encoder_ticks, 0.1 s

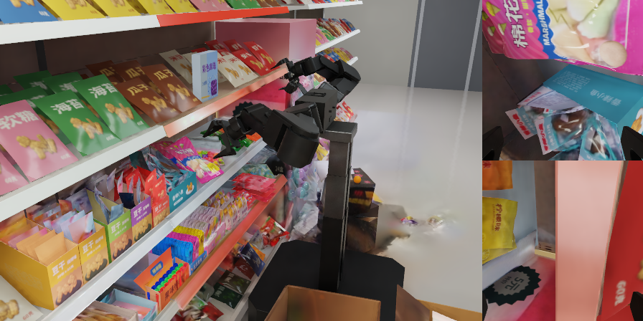R joints -33 95 -19 -142 -72 35 75, 262 -296 282, 92 0 -40, 40 3 92, 100. L joints 73 -103 -54 141 30 -50 -50, 278 379 150, 80 16 -57, -59 32 -74, 84. Camera -393 1723 644, 36 -87 -34, -92 -38 0
1673,3132,1836,432,1233,2450,2898,100,2874,877,1436,3653,2385,1480,1484,84

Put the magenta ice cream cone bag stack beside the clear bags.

1673,3132,1836,432,1233,2450,2898,99,2866,889,1371,3634,2283,1511,1532,85
